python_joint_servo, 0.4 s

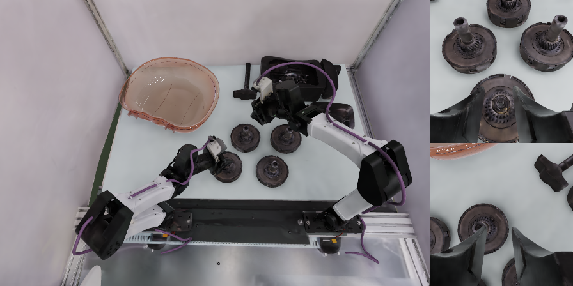R joints 30 93 68 -10 -14 -10, 375 -37 182, 57 63 -53, 75 -66 2, 34. L joints -36 62 15 29 21 6, 221 75 117, 51 -81 -29, -85 -53 1, 37. Camera -156 64 950, 46 6 -88, 2 -100 -6
right.servo_j([0.531, 1.617, 1.193, -0.168, -0.243, -0.182])
right.gripper.move(0.034)
left.servo_j([-0.635, 1.075, 0.254, 0.500, 0.371, 0.105])
left.gripper.move(0.037)

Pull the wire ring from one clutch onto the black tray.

right.servo_j([0.684, 1.557, 1.093, -0.194, -0.262, -0.192])
left.servo_j([-0.638, 1.077, 0.254, 0.505, 0.368, 0.103])
left.gripper.move(0.036)
